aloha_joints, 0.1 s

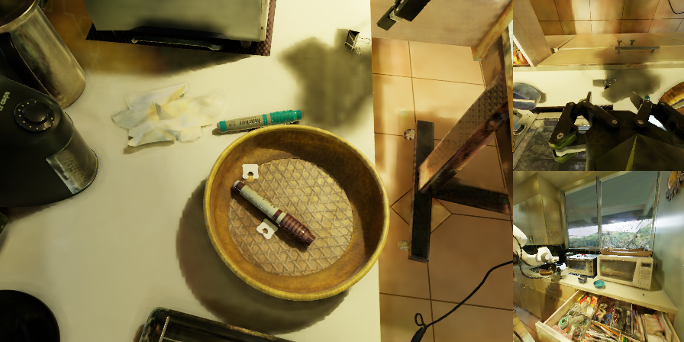R joints 1 -5 22 -142 -14 158 30, 512 217 91, 37 4 -93, -10 100 0, 89. Camera 592 775 516, 10 -45 -89, -97 -24 2
[0.024, -0.093, 0.391, -2.473, -0.241, 2.762, 0.521, 1.00]

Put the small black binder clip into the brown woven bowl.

[0.009, -0.061, 0.412, -2.466, -0.330, 2.772, 0.650, 1.00]
